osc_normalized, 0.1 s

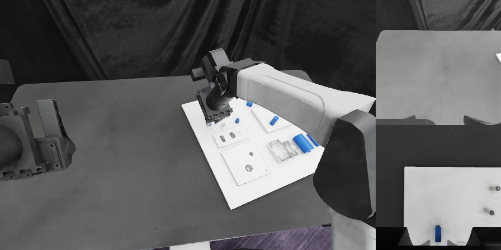R 471 -116 36, 36 7 -93, 20 -98 1, 26. L 330 246 232, 73 -1 -68, -3 -100 -1, 74. Camera 157 40 536, 53 -13 -84, -17 -98 4

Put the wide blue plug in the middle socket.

[0.001, 0.001, 0.003, 0.001, -0.005, 0.002, 0.31, 0.000, 0.000, 0.000, 0.000, 0.000, 0.000, -0.99]
